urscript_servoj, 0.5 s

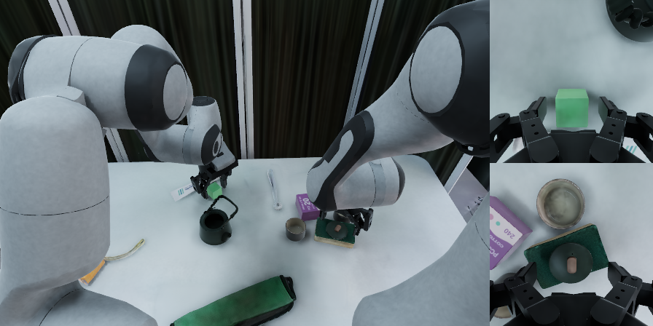R joints 1 3 3 -159 -1 162 -5, 379 -223 61, 0 0 -100, -58 -82 1, 85. L joints -15 28 3 -125 -4 153 85, 544 135 26, 0 0 -100, -65 76 0, 62. Camera -152 0 781, 73 4 -68, 2 -100 -3
servoj([0.0109, 0.0470, 0.0599, -2.7830, -0.0176, 2.8274, -0.0842]) # right
rq_move(1) # right
servoj([-0.2675, 0.4878, 0.0586, -2.1868, -0.0694, 2.6699, 1.4898]) # left
rq_move(68) # left

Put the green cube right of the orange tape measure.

servoj([0.0109, 0.0450, 0.0599, -2.7842, -0.0176, 2.8274, -0.0842]) # right
servoj([-0.2661, 0.4902, 0.0578, -2.1827, -0.0709, 2.6690, 1.4993]) # left
rq_move(80) # left
